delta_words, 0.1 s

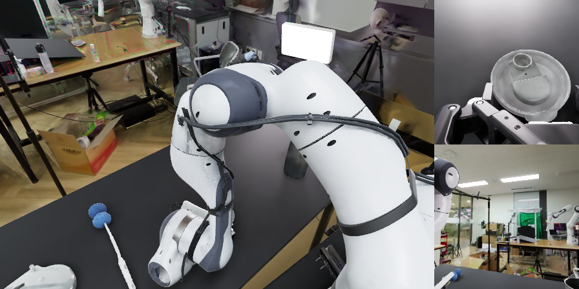R 14 792 559, 44 45 78, 86 3 -51, 88. Camera 803, 0 63 78, 100 0 0

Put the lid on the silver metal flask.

R right 1 down 2 away 5 tipnear 1
